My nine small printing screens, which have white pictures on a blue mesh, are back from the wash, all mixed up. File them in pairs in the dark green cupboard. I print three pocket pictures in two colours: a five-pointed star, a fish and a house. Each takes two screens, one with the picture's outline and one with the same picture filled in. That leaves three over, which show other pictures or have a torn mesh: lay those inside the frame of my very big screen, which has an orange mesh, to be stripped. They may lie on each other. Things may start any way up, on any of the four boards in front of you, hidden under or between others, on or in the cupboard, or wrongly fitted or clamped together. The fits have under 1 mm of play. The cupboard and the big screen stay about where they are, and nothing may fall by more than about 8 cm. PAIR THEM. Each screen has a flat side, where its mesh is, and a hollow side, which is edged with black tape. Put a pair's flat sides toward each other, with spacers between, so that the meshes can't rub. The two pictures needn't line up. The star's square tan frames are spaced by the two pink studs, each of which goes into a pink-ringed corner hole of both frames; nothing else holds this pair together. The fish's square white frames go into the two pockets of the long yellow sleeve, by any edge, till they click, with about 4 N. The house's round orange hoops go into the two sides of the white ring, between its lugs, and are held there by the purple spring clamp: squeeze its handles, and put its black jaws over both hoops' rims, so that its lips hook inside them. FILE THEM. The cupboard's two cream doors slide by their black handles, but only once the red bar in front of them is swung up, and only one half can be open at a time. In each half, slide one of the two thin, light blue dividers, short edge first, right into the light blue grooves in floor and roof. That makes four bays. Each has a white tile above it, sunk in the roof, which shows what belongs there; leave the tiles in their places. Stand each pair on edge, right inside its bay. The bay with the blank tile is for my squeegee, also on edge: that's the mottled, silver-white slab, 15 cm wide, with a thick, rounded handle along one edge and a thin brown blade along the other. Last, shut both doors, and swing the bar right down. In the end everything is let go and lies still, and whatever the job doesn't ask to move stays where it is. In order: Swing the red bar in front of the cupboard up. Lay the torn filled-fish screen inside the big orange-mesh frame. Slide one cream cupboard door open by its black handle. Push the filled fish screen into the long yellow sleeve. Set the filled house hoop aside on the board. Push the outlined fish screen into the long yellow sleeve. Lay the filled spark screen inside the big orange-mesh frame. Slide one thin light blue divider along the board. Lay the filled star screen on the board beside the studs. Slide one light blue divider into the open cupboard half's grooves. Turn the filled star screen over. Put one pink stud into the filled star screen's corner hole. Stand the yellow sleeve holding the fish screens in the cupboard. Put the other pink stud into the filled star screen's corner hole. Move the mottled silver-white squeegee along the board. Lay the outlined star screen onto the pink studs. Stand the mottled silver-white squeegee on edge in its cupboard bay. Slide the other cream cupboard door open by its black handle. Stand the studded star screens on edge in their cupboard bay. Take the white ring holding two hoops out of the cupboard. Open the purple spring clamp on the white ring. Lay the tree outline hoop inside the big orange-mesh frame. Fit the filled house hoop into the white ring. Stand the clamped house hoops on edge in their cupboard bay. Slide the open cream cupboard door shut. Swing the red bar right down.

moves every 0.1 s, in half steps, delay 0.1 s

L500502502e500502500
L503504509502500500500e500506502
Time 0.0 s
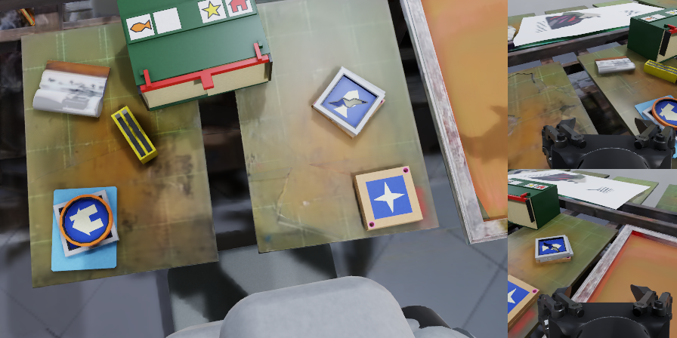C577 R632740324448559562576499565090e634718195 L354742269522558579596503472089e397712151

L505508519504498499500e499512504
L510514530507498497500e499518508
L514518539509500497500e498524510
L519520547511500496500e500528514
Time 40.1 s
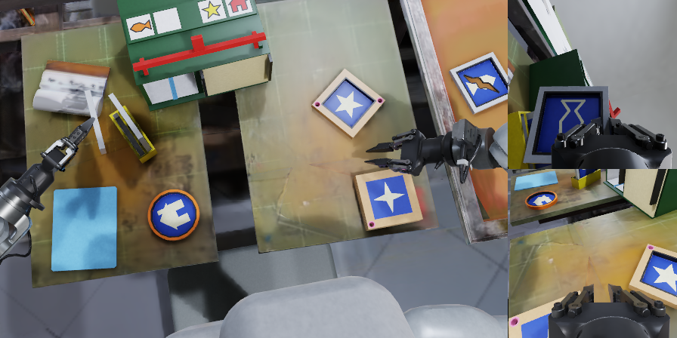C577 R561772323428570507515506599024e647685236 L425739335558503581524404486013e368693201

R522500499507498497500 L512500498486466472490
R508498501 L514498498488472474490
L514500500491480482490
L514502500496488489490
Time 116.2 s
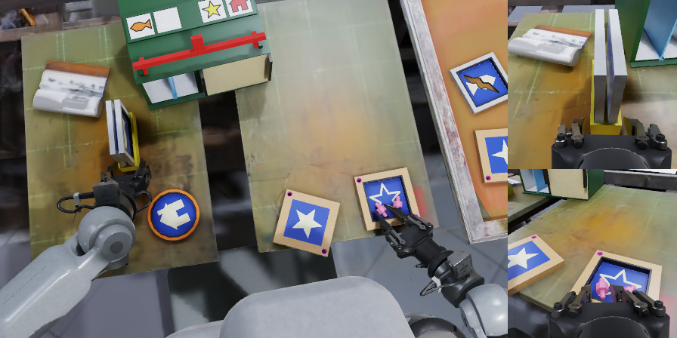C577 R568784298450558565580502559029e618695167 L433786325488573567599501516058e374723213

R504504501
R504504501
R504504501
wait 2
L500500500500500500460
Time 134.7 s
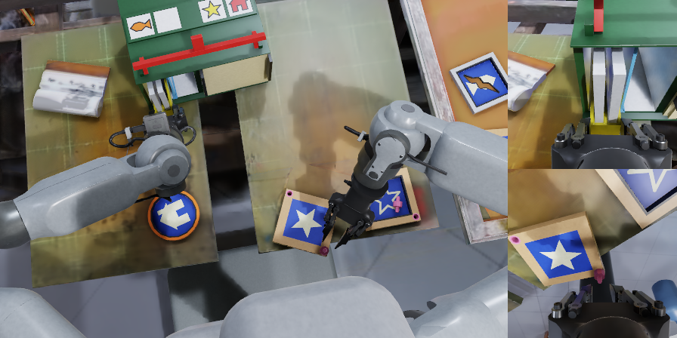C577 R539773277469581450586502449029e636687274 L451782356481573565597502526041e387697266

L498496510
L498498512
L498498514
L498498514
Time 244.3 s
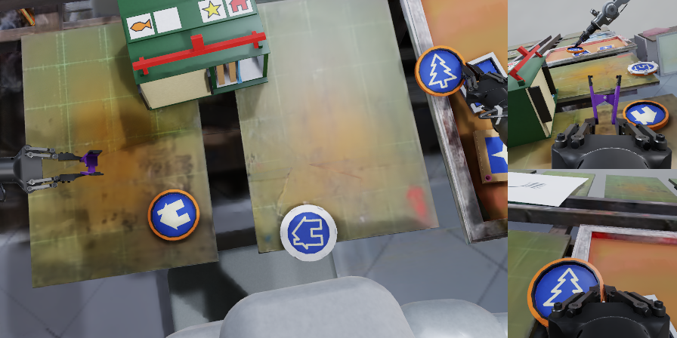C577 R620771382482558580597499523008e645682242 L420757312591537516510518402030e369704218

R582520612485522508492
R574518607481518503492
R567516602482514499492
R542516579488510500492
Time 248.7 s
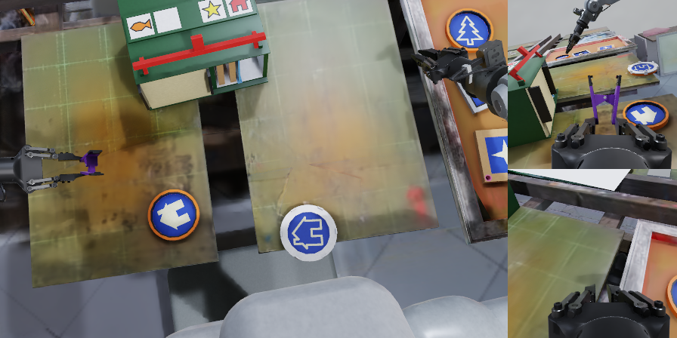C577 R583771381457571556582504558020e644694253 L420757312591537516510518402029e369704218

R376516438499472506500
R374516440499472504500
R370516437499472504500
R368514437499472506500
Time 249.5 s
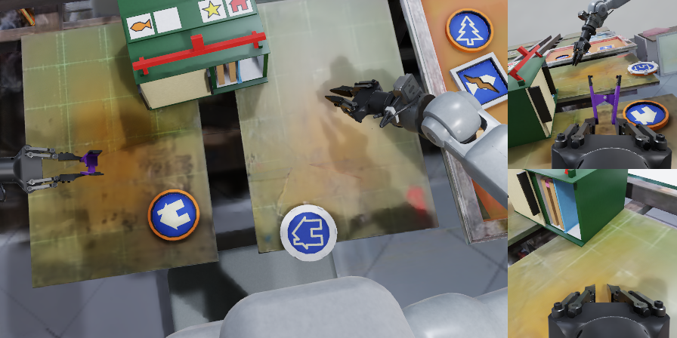C577 R538775358437568537555507583020e642699261 L420757312591537516510518402029e369704218

R370504435503468505500
R368500435503466505500
R371504429502464502500
R372502427502464502500
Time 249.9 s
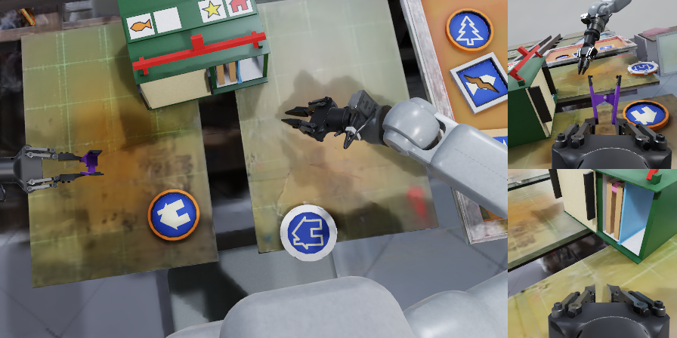C577 R510777344428566520532506594020e635703273 L420757312591537516510518402029e369704218

R372502425502462502500
R375500422502460500500
R376498424502458498500e430508586
R378494424502458498500e419498591
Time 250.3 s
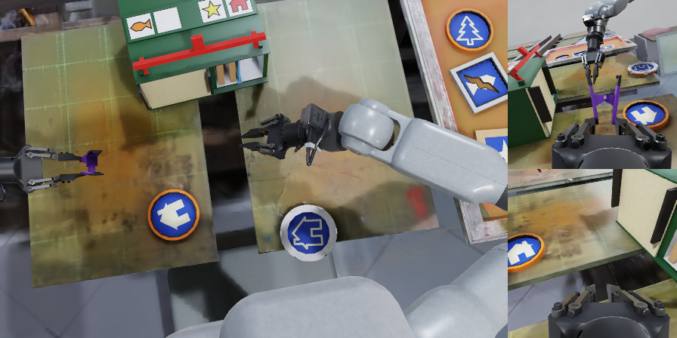C577 R490778331425567504509505599020e626708285 L420757312591537516510518402029e369704218

R380492427504456499500
R388490424505454497500
R394488425503454494500
R413486438503462494500e400470571
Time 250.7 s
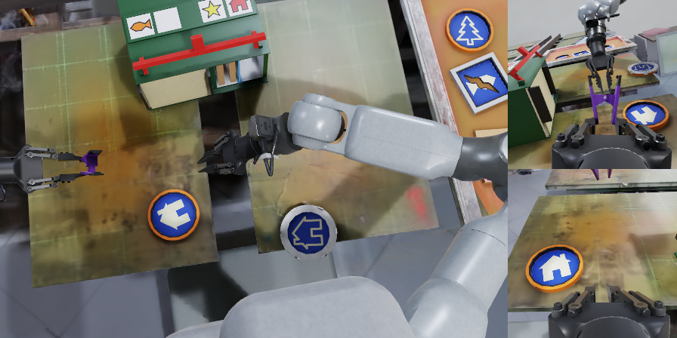C577 R468777316430569482478503597020e610708301 L420757312591537516510518402029e369704218

R429488450503468494500e412462557
R454494469503478496500
R470496483502488498500
R487500490
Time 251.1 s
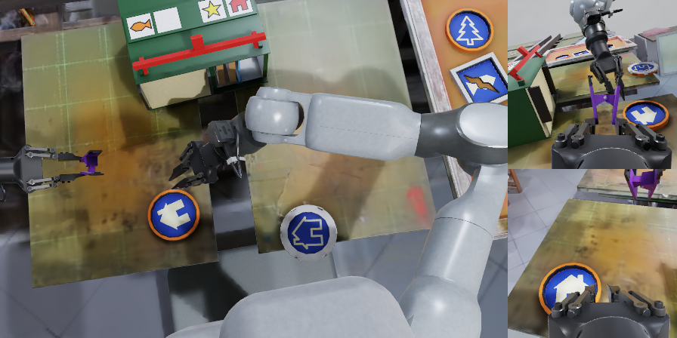C577 R456775307436571470460503592020e595703311 L420757312591537516510518402029e369704218

R495500495e493488505
Re498490502
hold
hold
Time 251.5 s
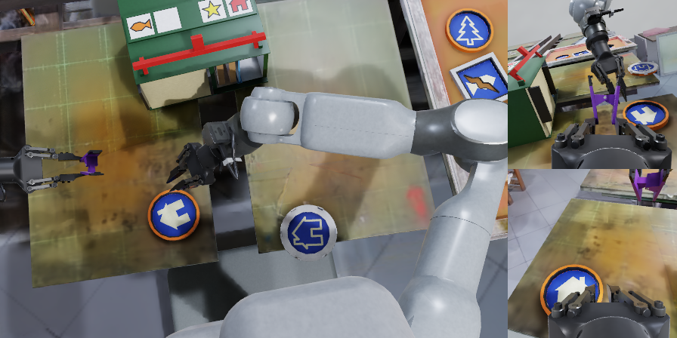C577 R455775306437571469458503591020e593702312 L420757312591537516510518402029e369704218

hold
R490520498
R486534496
R489534490
R491528491
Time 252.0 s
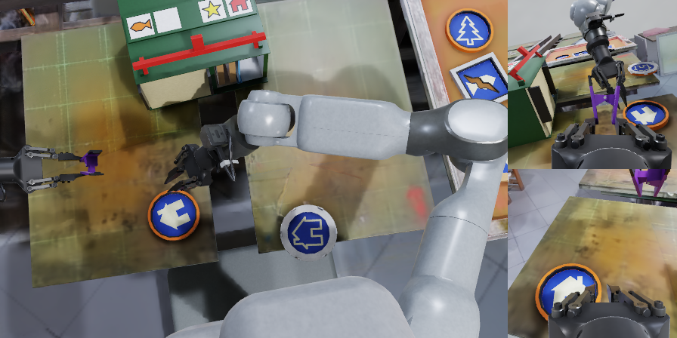C577 R454778306437571469459502591020e591703312 L420757312591537516510518402029e369704218

R491524495e487494506
R493524495e487492506
R498514498
R498510498
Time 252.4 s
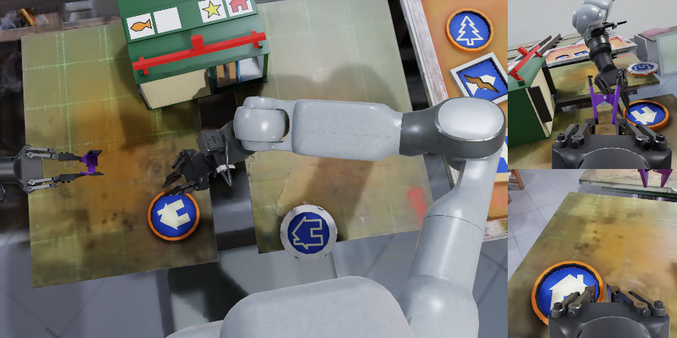C577 R452783305437571469459503591020e589704313 L420757312591537516510518402029e369704218

R496510499
R496514497
R496514497
R497514495e491492505
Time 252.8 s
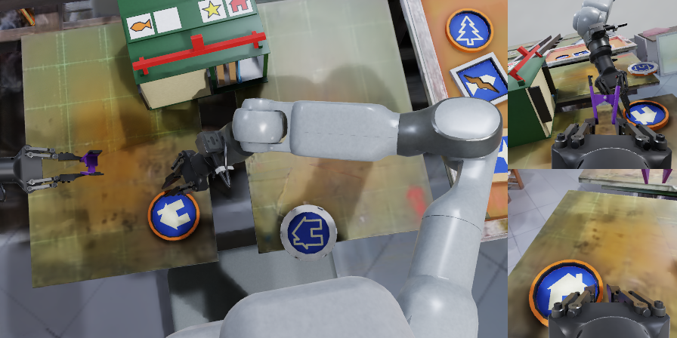C577 R451785305437571469459503591020e588704313 L420757312591537516510518402029e369704218

R496512497e491490505
R500506500
hold
hold
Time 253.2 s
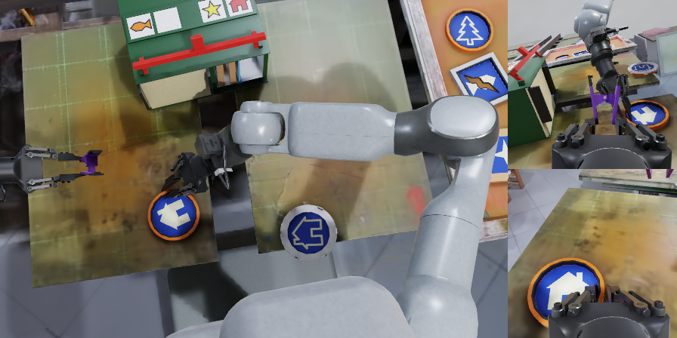C577 R451787305437571469458503591020e587703314 L420757312591537516510518402029e369704218

hold
R498500500500500500480
R500500500500500500480
R500500500500500500490
R500500500500500500492
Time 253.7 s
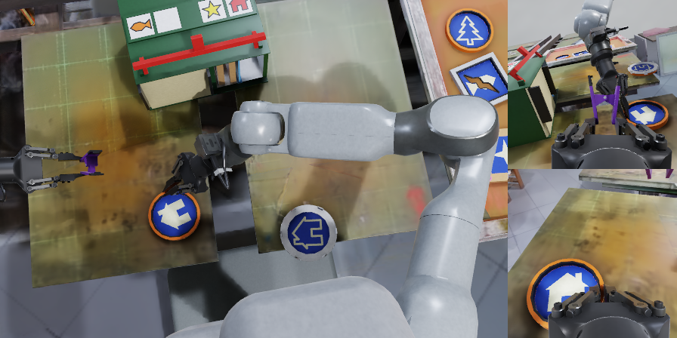C577 R451787305437571469458503591009e587703314 L420757312591537516510518402029e369704218

R500500500500500500492
R500500500500500500492
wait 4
R500480500
R500460500
R510448500502494498492
R520450501507490497492
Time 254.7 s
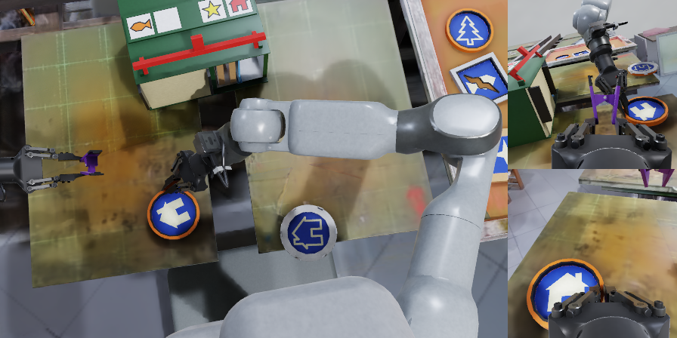C577 R451782304438572469458503591009e587701314 L420757312591537516510518402029e369704218

R556458505507480493492
R587464503508472489492e530430490
R611476513506470489492e543436482
R624484511504468490492
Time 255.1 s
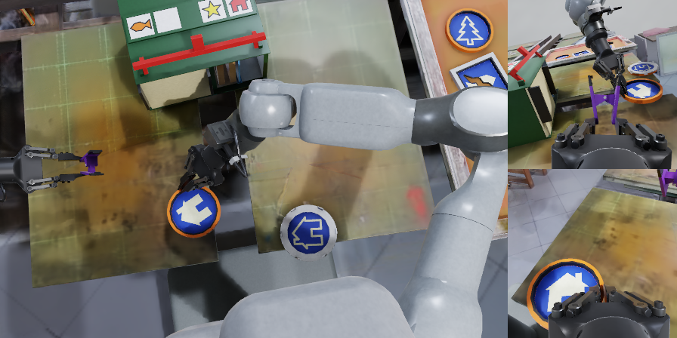C577 R464775303448576461443503582009e592691313 L420757312591537516510518402029e369704218

R630496512501472492492
R632500512499474494492
R632504510496476497492
R630508510496478497492
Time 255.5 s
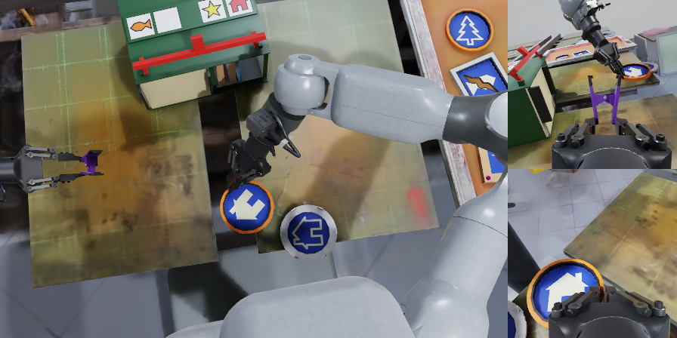C577 R490773304462578450425505566009e602685308 L420757312591537516510518402029e369704218

R629510506496482499492
R627510504495484503492
R615512502493492507492
R597514501493498509492
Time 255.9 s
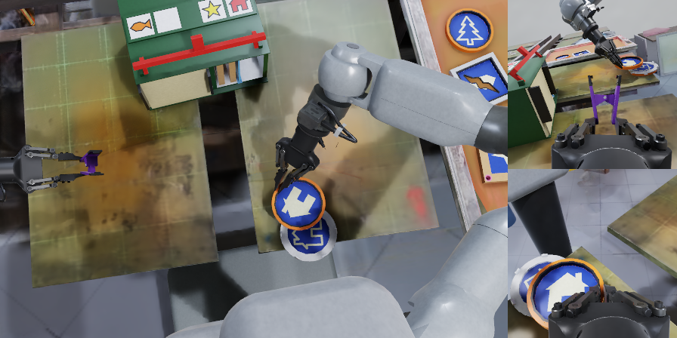C577 R518775304468575442415505553009e614685299 L420757312591537516510518402029e369704218

R569512497495502509492e538490465
R547508497495504507492e524482477
R524502502
R510500504
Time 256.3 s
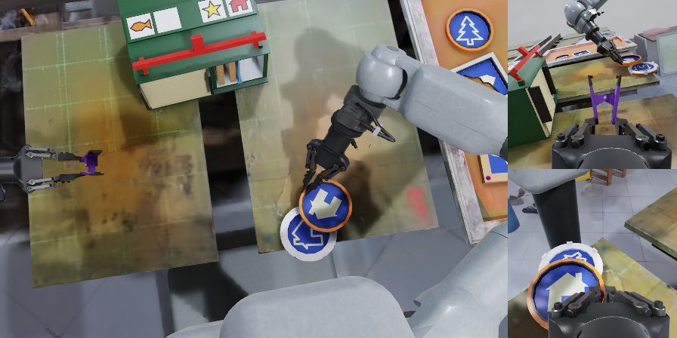C577 R528777303464571440416502553009e621685294 L420757312591537516510518402029e369704218

hold
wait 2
R491502480
R477504464
R471504453500498498492
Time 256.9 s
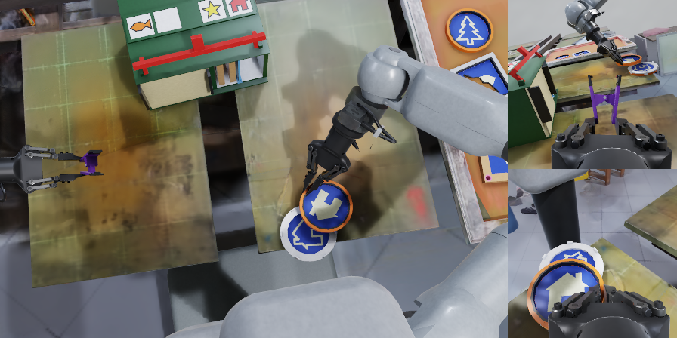C577 R526777301463571440416502554009e621684294 L420757312591537516510518402029e369704218

R474504458e491484507
R481502467e491480509
R486502474500496500492
R485502477
